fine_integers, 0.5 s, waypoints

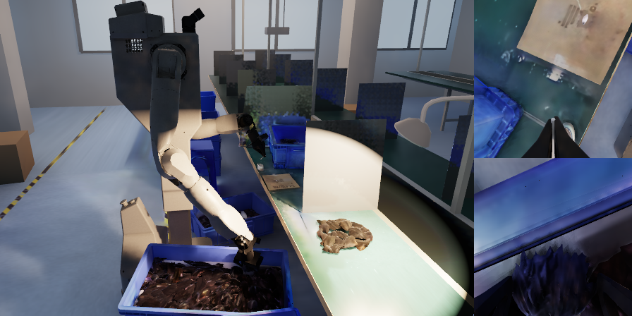R 323 -448 -272, 19 33 -93, 82 -57 -3, 74. L 474 9 98, 43 -35 -83, -86 -43 -27, 2. Base. Camera 83 -1785 751, 13 93 -34, 99 -13 0
32257,-44818,-27239,-25671,-13418,-4838,7422,47378,914,9829,24561,-16535,8863,202,0,0,0

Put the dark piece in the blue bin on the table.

32013,-45801,-25984,-25729,-13500,-4935,6946,47389,924,9833,24561,-16532,8859,23,-22,-1,5
